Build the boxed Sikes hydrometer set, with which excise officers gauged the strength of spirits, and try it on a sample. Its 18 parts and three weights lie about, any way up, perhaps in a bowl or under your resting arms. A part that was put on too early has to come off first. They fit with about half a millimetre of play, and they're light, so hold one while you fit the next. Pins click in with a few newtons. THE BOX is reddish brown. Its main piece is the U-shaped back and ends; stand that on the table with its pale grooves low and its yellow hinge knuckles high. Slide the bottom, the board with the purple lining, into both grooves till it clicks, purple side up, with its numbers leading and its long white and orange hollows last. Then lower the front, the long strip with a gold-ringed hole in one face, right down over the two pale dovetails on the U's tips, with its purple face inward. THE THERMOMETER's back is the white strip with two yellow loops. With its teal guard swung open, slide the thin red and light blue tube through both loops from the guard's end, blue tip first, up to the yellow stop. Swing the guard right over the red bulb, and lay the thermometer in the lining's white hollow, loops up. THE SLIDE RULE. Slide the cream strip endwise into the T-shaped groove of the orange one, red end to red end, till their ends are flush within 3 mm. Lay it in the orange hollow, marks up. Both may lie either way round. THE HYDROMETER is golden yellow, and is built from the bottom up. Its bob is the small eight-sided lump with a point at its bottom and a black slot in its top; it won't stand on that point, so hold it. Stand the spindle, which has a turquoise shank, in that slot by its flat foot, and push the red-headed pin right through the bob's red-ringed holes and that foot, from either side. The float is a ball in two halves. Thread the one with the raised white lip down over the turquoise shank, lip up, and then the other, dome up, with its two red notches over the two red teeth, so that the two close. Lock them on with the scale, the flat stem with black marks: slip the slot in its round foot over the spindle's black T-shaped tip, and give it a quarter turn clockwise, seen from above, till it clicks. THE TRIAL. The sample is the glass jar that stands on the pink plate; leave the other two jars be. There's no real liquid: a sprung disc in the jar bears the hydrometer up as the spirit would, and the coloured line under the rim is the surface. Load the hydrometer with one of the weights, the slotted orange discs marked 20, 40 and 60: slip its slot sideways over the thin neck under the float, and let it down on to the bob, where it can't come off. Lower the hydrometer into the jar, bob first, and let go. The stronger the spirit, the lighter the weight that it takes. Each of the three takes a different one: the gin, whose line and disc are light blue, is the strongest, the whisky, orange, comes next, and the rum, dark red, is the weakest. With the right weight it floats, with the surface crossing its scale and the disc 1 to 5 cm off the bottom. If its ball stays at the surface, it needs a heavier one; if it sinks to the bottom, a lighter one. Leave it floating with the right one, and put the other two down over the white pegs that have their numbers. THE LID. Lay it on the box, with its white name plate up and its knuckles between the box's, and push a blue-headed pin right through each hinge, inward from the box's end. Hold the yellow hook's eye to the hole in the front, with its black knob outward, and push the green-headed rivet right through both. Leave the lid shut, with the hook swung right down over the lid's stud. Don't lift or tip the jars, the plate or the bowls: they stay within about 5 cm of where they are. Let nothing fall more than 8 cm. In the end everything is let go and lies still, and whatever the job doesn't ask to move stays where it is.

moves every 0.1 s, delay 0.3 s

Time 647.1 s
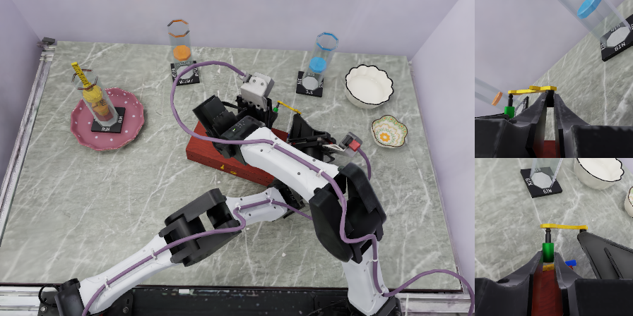C566 R532678363563525574578472444011 L548681362511487599565576503008

R500502501
hold
hold
hold
hold
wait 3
